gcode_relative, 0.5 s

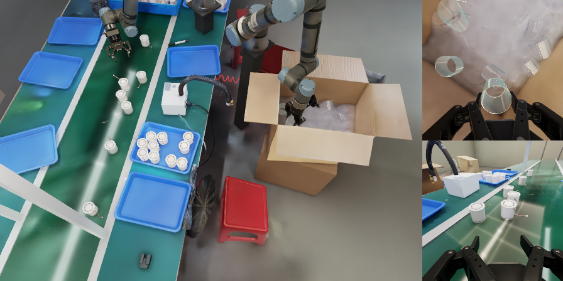R 605 -307 74, 29 82 -49, 94 -33 0, 81. L 149 682 48, 0 0 -100, 20 98 0, 58. Camera 1072 1026 1466, -31 -35 -88, -74 67 0

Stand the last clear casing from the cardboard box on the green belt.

T1 G91 G1 X0.0 Y0.0 Z0.0 A0.0 B0.0 C0.0 S81.6
T2 G91 G1 X0.0 Y-0.2 Z4.5 A0.0 B0.0 C0.0 S57.4
